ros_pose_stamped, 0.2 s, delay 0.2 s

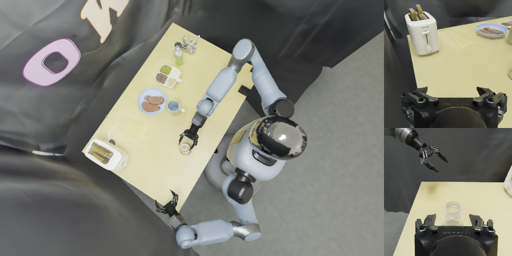R 331 154 169, 0 82 -57, 100 0 0, 72. L 298 462 137, 75 -28 -59, -37 -93 -3, 103. Camera 209 238 1440, 11 -16 -98, -85 -52 -1
right_pose: {position: {x: 0.3312, y: 0.1540, z: 0.1687}, orientation: {x: -0.626, y: -0.627, z: -0.329, w: 0.327}}
right_gripper: {position: 0.0722}
left_pose: {position: {x: 0.2977, y: 0.4619, z: 0.1366}, orientation: {x: 0.875, y: -0.176, z: 0.446, w: 0.072}}
left_gripper: {position: 0.1032}

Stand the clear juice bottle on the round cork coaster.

right_pose: {position: {x: 0.3305, y: 0.1224, z: 0.1787}, orientation: {x: -0.624, y: -0.628, z: -0.332, w: 0.327}}
right_gripper: {position: 0.1031}
